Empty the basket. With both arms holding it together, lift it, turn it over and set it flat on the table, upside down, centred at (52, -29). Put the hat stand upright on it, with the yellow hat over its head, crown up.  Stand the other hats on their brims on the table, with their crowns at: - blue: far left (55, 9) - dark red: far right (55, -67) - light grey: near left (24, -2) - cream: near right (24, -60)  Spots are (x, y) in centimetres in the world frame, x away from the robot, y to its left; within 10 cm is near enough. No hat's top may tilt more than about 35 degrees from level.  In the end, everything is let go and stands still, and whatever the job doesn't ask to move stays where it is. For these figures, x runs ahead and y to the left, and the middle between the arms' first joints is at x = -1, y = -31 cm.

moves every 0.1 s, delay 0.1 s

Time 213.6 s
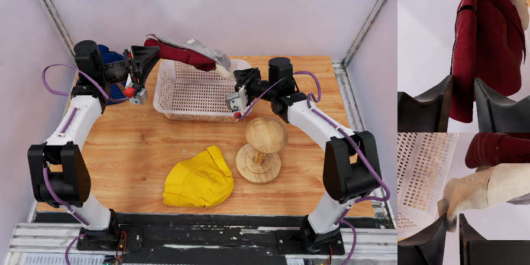C559 R524682411425535556476406526013 L467651404596502529499600495027

R499502499500500500491
R499503499500499500495
R499503499500499500495 L500502500
R499503498500499500495
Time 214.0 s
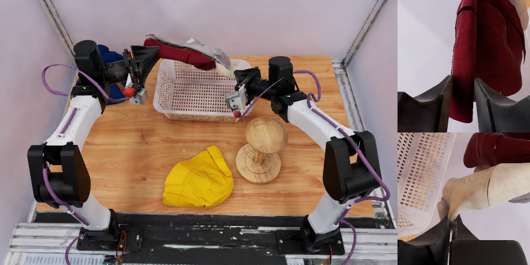C559 R524682412425534556476406525006 L467651404596502529499600495027

R499502498
R499502498
R499502498
R499502498
R499502498
R499502498 L501502500
R499502498 L501502500
R500502498
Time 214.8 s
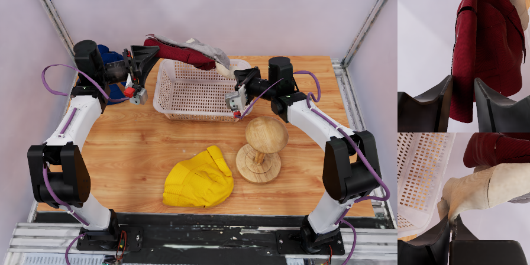C559 R524682412425534556476406525006 L467651404596502529499600495027

R500502498 L501502500
R500502498
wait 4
R503494499502499498495 L500513498
R505487499504498496495 L499525496
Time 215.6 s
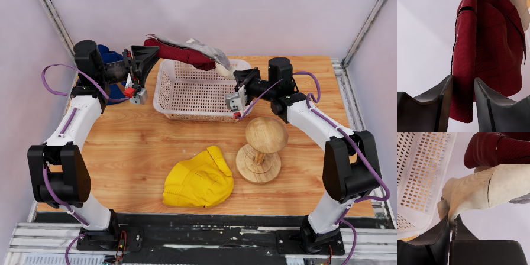C559 R524682412424534556476406524006 L467651404596502529499600495027

R507481499507497494495 L498535494
R509472499510496493495 L498539493
R511459497514498495495 L498537492
R513448495518501497495 L497537492
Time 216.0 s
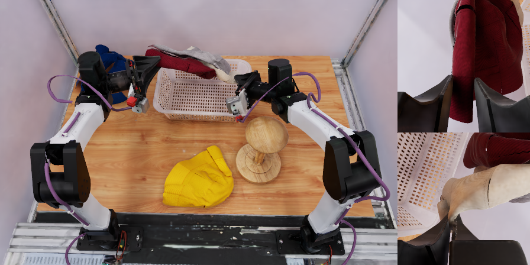C559 R525687410426541553468409525006 L467662402596502529499600495027

R514440489520504499495 L496539489500497500490
R517436485522507501495 L496545486499494499490
R516438482522508501495 L496550482497488499490
R514437484524509502495 L495548482496483499490
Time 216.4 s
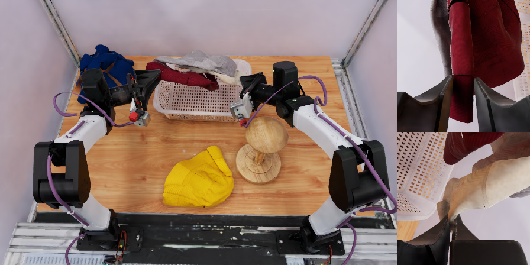C559 R529682406429541558465409522006 L466672398595501530500600497027

R511444491522508502495 L494529489499483499490
R514453492520510501495 L496520490503482499490
R516460491518512501495 L495520490504480499490
R515465493516511501495 L494521492502482499490
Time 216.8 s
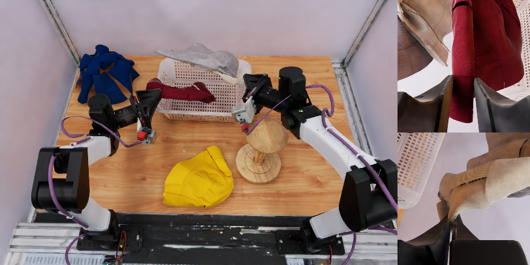C559 R531674400431533565466407511006 L465684391591502542500600495027

R514464488514509502495 L494523496500486500490
R513462487513507502495 L493518502501489501490
R512468482512506502495 L494523503500491502490
R509473478511505502495 L497533502497494503490
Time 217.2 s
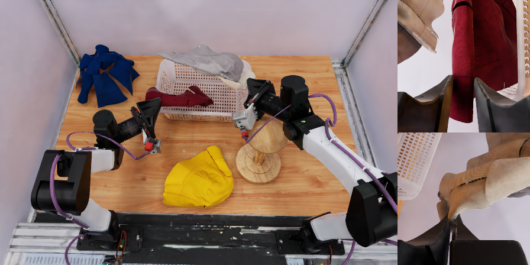C559 R533672395434531569465407509006 L464690388586501552501600496027

R507476486510504502495 L498529503496495502490
R507477495509505502495 L498527503497496503490
R508475504509505502495 L498523502499497503490
R508475505508505502495 L499525502499497503490
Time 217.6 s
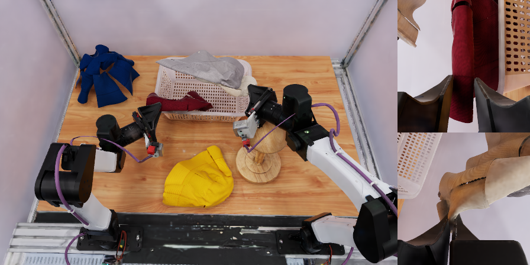C559 R533672389434530569465406507006 L464697388585504553500600494027

R507475505508505502495 L499523501498497503490
R507475505508505502495 L499520501497497503490
R506476504508504502495 L499520501496497503490
R505477503508503503495 L498523501495497503490
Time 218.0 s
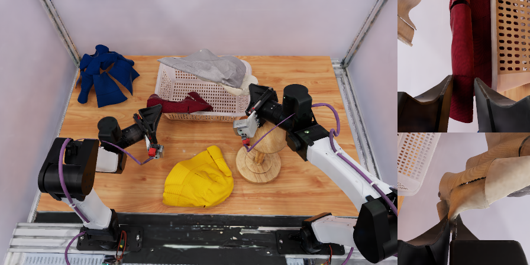C559 R534671389435529571465407506006 L464699389584504553498600496027

R503481502506502502495 L498527501495497503490
R501488502503501502495 L498529501494497503490
R500495502 L498530500493497503490
R500499502 L498527499492497502490
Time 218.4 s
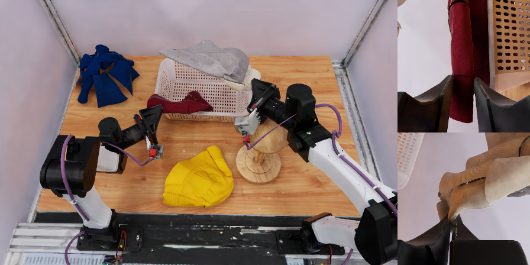C559 R535666390436523574467406501006 L464701389584504554497600498027

L498525499492497502490
L498524499492497502490
L498524499492497502490
L499524499492497502490
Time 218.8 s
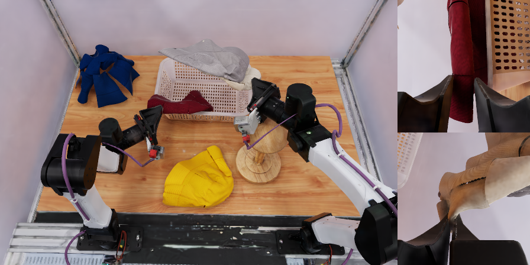C559 R535665390436522574467406500006 L464701389584504554496600498027

R500504501 L499524499492497502490
R500505500 L499522499492497502490
R499505500 L499517499493498501490
R499505500 L499512499494499500490
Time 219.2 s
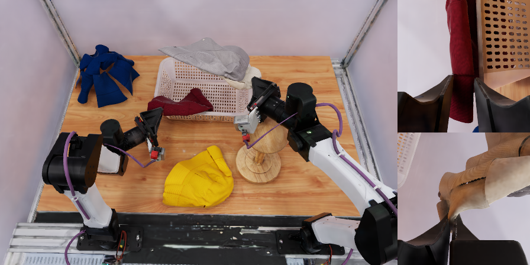C559 R535665390436522574468405500006 L464704389583506555495600496027

R500505500 L499508500496500500490
R500505501 L499507500496500500490
R500504501 L500506500497500500490
R500504500 L500505500
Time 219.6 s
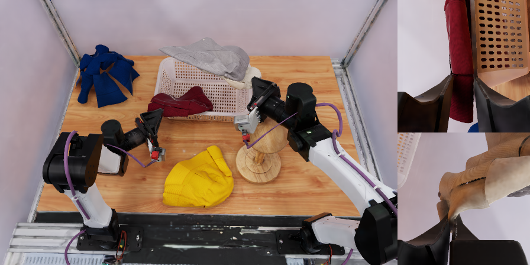C559 R535665390436522574468405501006 L464706389583508556495600494027

R500503500 L500503499
L500503499
hold
hold
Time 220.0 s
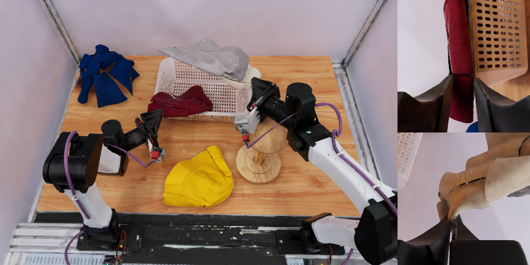C559 R534665390436523574468405501006 L463707389582509556495600493027

hold
hold
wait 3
L501501500499501500536
L501500500499501500536
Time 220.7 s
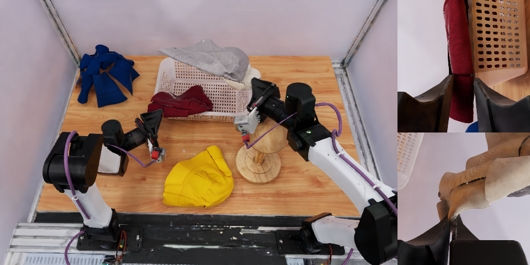C559 R534666390437523574467405502006 L463707389582509556495600492027

L501499500500501500534
L501488501506500499500
L501482502508500499500
L501482502509500499500
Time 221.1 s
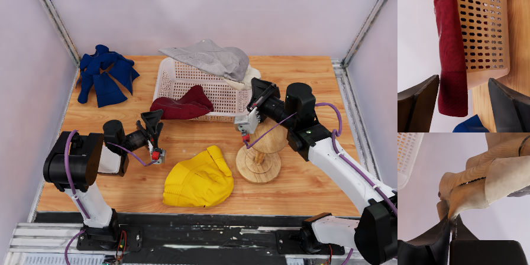C559 R534666390437523574467405502006 L463711388582514555494599484061

L500483503508500499500
L489482495507500499500
L478482487505500500500
L470482478503501500500
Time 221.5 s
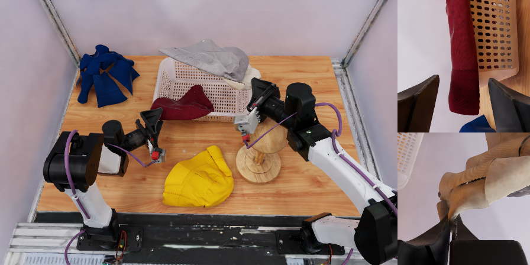C559 R534666390437523574467405502006 L463709388582511555495599488061

L466481476503501500500
L478475475501500502500
L490472474498499503500
L508460479496495504500
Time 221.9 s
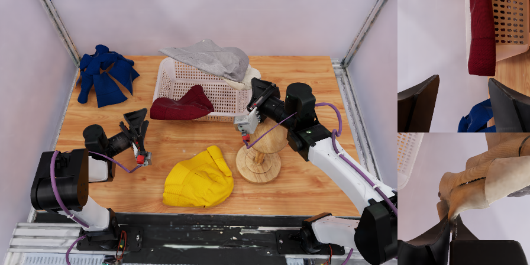C559 R534666390437523574467405502006 L452698381580507559495600495061

L517455484493491505500
L524460492489487506500
L521460501487483507500
L513461510484480508500
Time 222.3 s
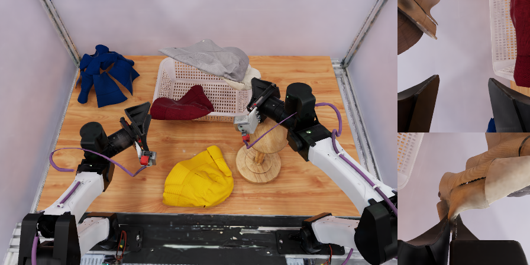C559 R534666390437523574467405502006 L460678375579505561493600500061

L507464514482479509500
L503462520482480510500
L501459521482482511500
L501459522482484511500
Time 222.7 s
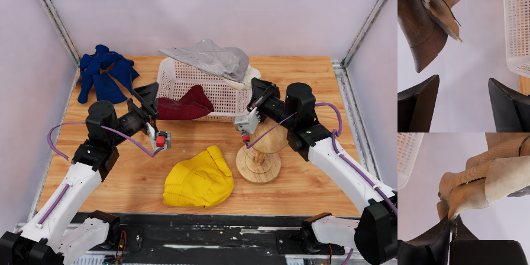C559 R534666390437523574467405502006 L467659377571514569489599492061

L502458520483485512500
L503458517483487512500
L504455515484488512500
L499474508487490509500
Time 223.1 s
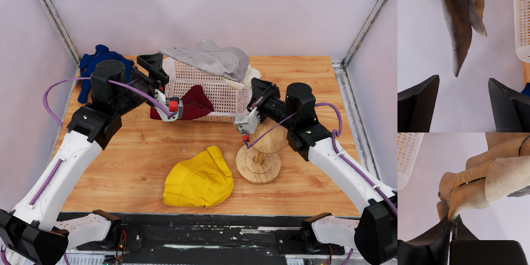C559 R534666390437523574467405502006 L472640385562526574483596480061

L495496501490493507500
L491516495491495506500
L492513495494496505500
L495505497497497503500
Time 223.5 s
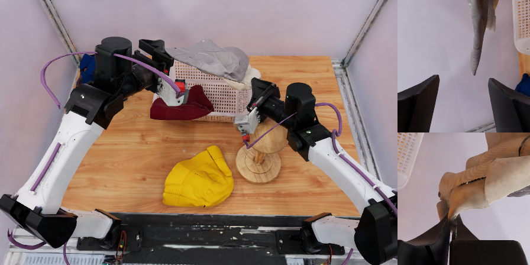C559 R534666390437523574467405502006 L472635387557536574479593471061

L496501498499498502500
L498498498
L499496499
L500494499
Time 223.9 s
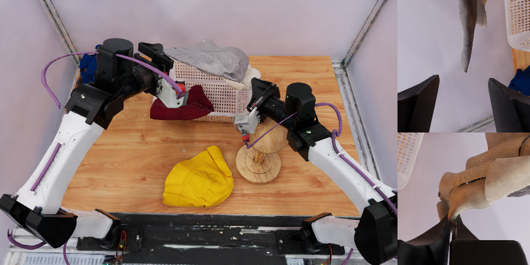C559 R534666390437523574467405502006 L471638387554539574478592468061

L501494499
L501494499
L501495500
L500495500
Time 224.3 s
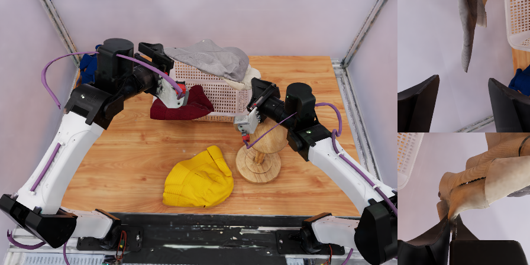C559 R534666390437523574467405502006 L471637386554539574478592468061

L500496500
L500497500
hold
hold
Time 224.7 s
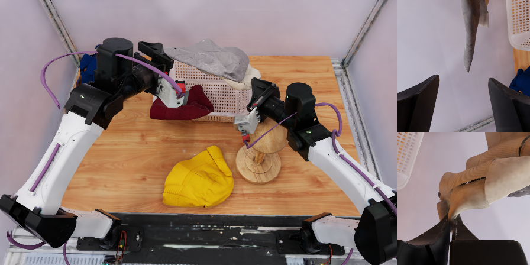C559 R534666390437523574467405502006 L471637386554539575478592468061

L504503506
L508507512
L512511518
L516517523
L517520524
L515519521
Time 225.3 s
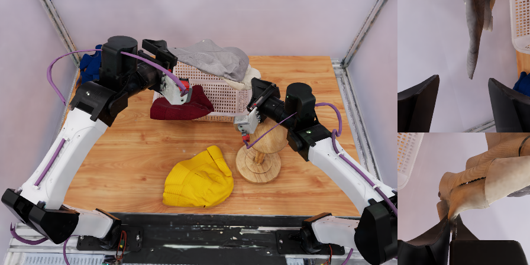C559 R534666390437523574467405502006 L474637390555537575478593470061

L512517517
L508513512
L507514511
L507516511
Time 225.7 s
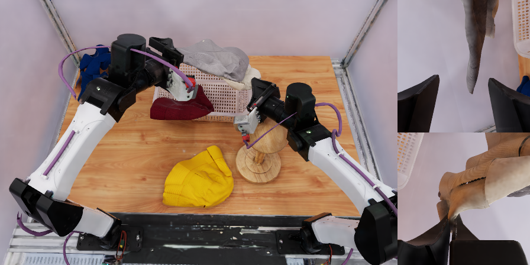C559 R534666390437523574467405502006 L476639394555537575478593471061

L508518512
L509520512497500501500
L509519512497500501500
L508518510
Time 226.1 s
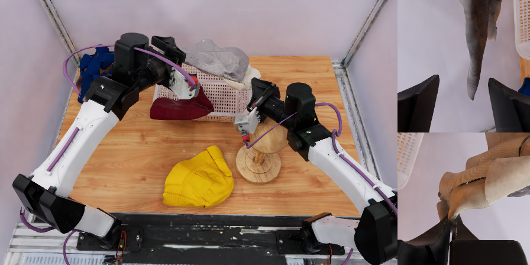C559 R534666390437523574467405502006 L478640396555536575478593471061

L506515508
L504512505
L503511504
L503511504
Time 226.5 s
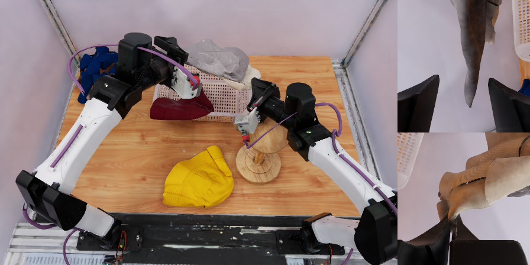C559 R534666390437523574467405502006 L479642397555537575478593470061

L503512504498499500460
L502512503497499501460
L501510501498500501460
L500505500499500500476
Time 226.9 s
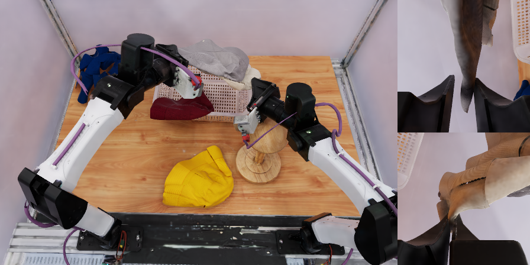C559 R534666390437523574467405502006 L480644398555538575478593469022

L499501499499500500481
L498498499500500500494
L499496499501500500494
L499496499501500500494
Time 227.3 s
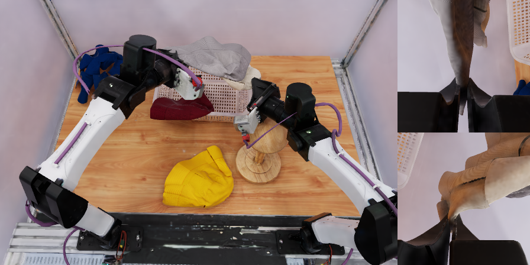C559 R535666390437523574467405502006 L480645398554539574478592468007

L499496499
L499496499
L499496499
L499496499
L499496499
L499496499
L499496499
L499496499
L499496499
L499496499
L499496499
L499496499
L499497499
L495486499
L492475500
L486467499
L484469501
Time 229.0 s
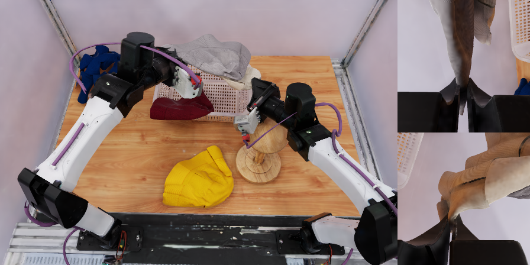C559 R534666390436523574468405501006 L479640397554538575478593469007

R501502500 L472487502
R501502500 L465504501495502501494
R501502500 L473514500494503502494
R501502500 L472513495495504501494
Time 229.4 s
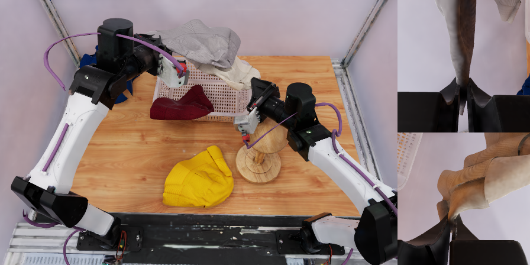C559 R534665390436522573468405501006 L468632398552536578480593470007

R502501500 L472511491497506500494
R502502500 L477513492497506500494
R501501500 L470516494497505500494
L471519496497505500494
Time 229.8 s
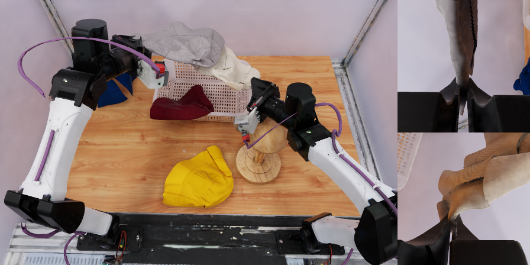C559 R534665390436522573468405501006 L457631396551536578480593471007

L475522498496505500494
R501502500 L473522498495504501494
R501501500 L476520497496505500494
L476521497495505500494
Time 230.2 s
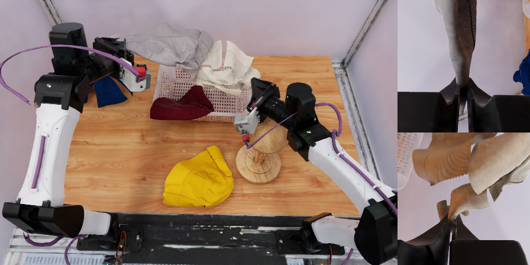C559 R534666390436523573468405501006 L447631395551535578479594471007

L484521497495505500494
L489520497495506500494
L492521498495506499494
L490521498494505499494
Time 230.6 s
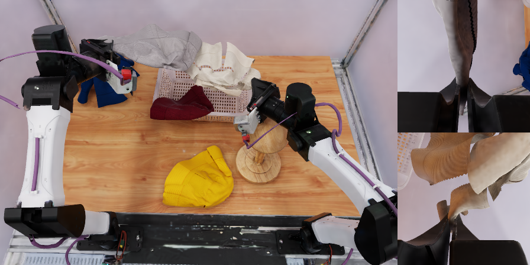C559 R535666390437523574467406502006 L439632394551535578478594472007

L492521498494505498494
L495520498494505498494
L496519499495505498494
L496519499495504498494
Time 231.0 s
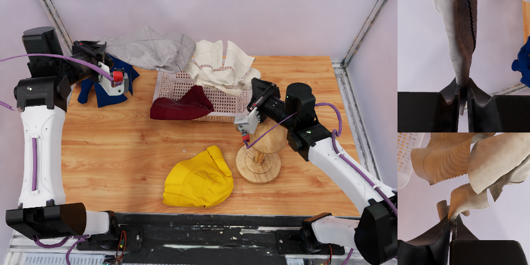C559 R535666390437523574467406502006 L435632393551536578478593472007

L496519500495504498494
L496519500494504498494
L499519500494504498494
L502519500494504497494
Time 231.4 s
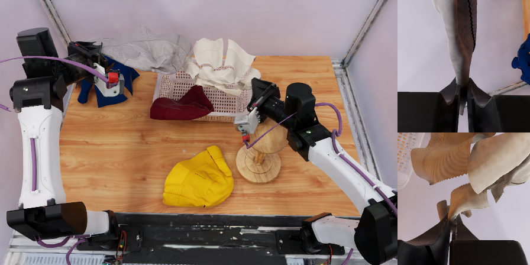C559 R535666390437523574467406502006 L432633393551536578477593472007

L504517501495504497494
L504516502495504497494
L504516502495504497494
L503516502495504497494
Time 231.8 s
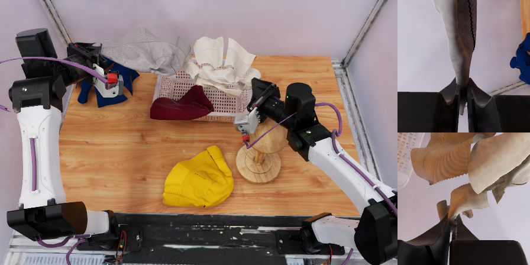C559 R535666390437523574467406502006 L433633392552536578477593472007

L503516502495503497494
L502515503496502498494
L501511503497501499494
L500506503
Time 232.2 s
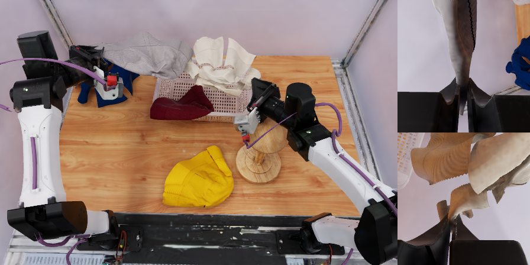C559 R535666390437523574467406502006 L433636392554538575478593469007

L500501502
hold
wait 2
R500495500 L501505500
R500490500 L503512500
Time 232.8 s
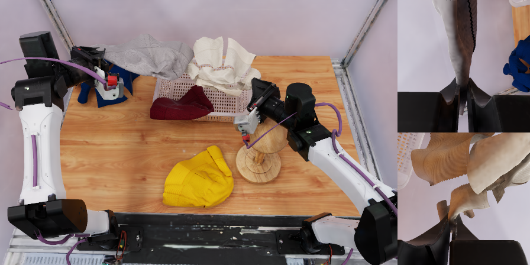C559 R535666390437524574467406502006 L433638393555538574479592468007

R500486500 L505518500
R500481500 L506517499
R500474501 L506511498504499501494
R499468501503500501495 L507507498505499501494
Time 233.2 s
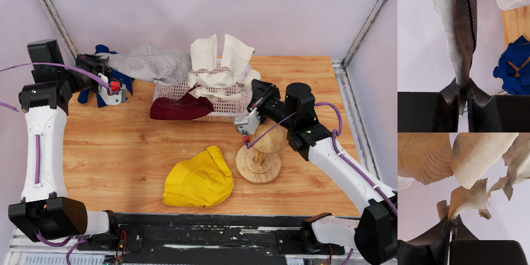C559 R535667390437526573466406504006 L434646393555541572479591464007

R498467500503499501495 L507508499505499501494
R497467499503498501495 L507510501504498501494
R496468498503498501495 L506511502504498501494
R495469498504497502495 L505510502503497501494
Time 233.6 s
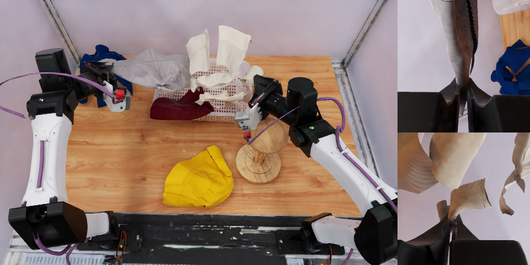C559 R536663391439527575466406506006 L436651392557540572479592466007

R494469498504497502495 L504508501503497501494
R492470497505496502495 L502503501503497501494
R492469497505496503495 L502502501503497501494
R491468497506495503495 L502503501502497501494
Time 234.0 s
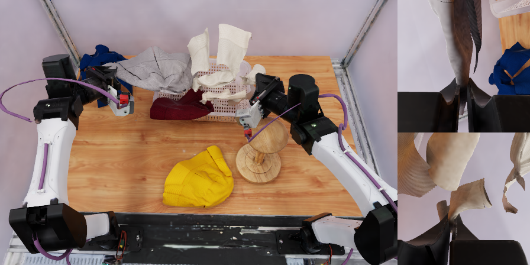C559 R537662391441528576465407508006 L437655393557539573479592468007

R490468496505495503495 L502506501501497501494
R490467496506494503495 L502507501501497501494
R489467496506494503495 L502506501501497501494
R489469496506494503495 L501504501501497501494
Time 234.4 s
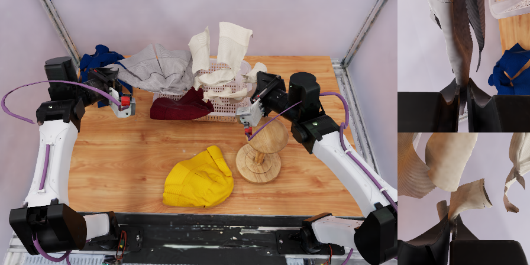C559 R538660391442529576464407508006 L438657393557538573479592468007

R488471496505494503495 L501501501501497501494
R487472495505493504495 L500499501501497502494
R487473495505493504495 L500499500501497502494
R487475495505493504495 L500499500501497501494
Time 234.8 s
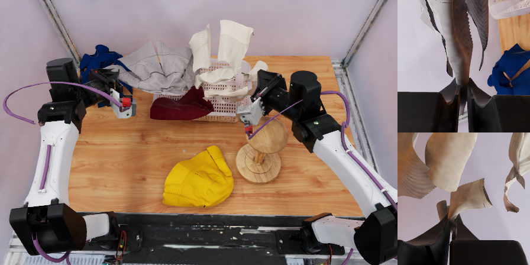C559 R538659391443529577464407508006 L438657393557538573479592468007

R486475495505493504495 L500499500501497501494
R487477495505493503495 L500499500501497501494
R487483495503493503495
R488491494502493502495
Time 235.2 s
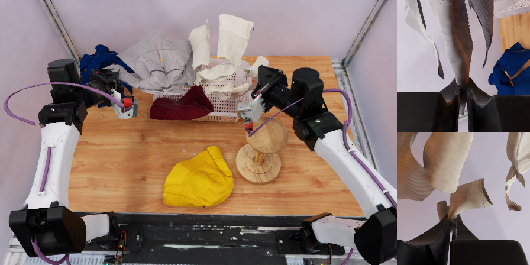C559 R538653392442525578466406504006 L438657392555538574478593469007

R488497494501493502495 L499501501
R489501494500494501495
R490501495500495501495
R492501496500496501495
